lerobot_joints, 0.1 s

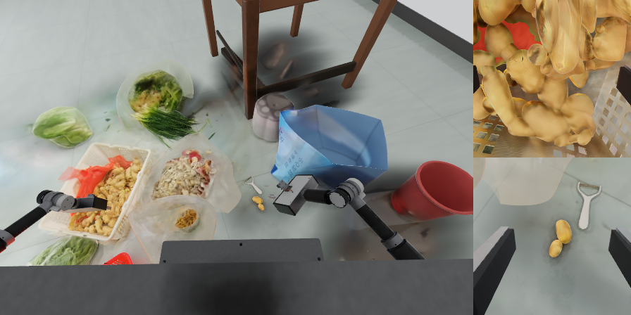R joints 104 -67 -123 -96 37 59 -17, 466 -143 283, 41 45 -79, 74 -67 0, 50. L joints -79 -49 109 -84 -34 52 -18, 455 655 139, 18 2 -98, 7 -100 0, 73. Torso joints 146. Base. Camera 145 -3 1066, 53 1 -85, -1 -100 -3
{"right_j1.pos": 104.2, "right_j2.pos": -67.2, "right_j3.pos": -123.5, "right_j4.pos": -96.1, "right_j5.pos": 37.2, "right_j6.pos": 58.8, "right_j7.pos": -16.9, "right_grip.pos": 61, "left_j1.pos": -78.7, "left_j2.pos": -49.2, "left_j3.pos": 109.4, "left_j4.pos": -84.5, "left_j5.pos": -33.6, "left_j6.pos": 52.2, "left_j7.pos": -18.3, "left_grip.pos": 89, "t1.pos": 146.5, "forward.pos": 0.0, "left.pos": 0.0, "turn_left.pos": 0.0}

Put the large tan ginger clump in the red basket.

{"right_j1.pos": 104.2, "right_j2.pos": -67.2, "right_j3.pos": -123.5, "right_j4.pos": -96.1, "right_j5.pos": 37.2, "right_j6.pos": 58.8, "right_j7.pos": -16.9, "right_grip.pos": 61, "left_j1.pos": -80.2, "left_j2.pos": -51.1, "left_j3.pos": 109.8, "left_j4.pos": -81.3, "left_j5.pos": -33.5, "left_j6.pos": 51.2, "left_j7.pos": -16.7, "left_grip.pos": 88, "t1.pos": 146.5, "forward.pos": 0.0, "left.pos": 0.0, "turn_left.pos": 0.0}
